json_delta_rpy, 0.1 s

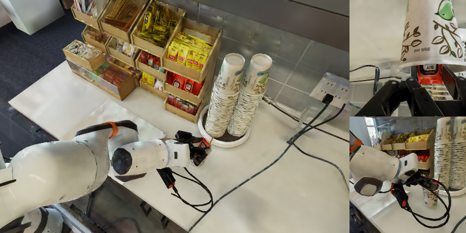R 537 -346 118, 75 -34 -57, 41 91 0, 42. Camera 170 -472 836, 47 32 -82, 57 -83 0

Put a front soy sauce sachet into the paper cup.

{"arm": {"position": {"x": 0.8, "y": 0.2, "z": -1.5}, "rotation": {"roll": 0.0, "pitch": -0.3, "yaw": 0.0}}}
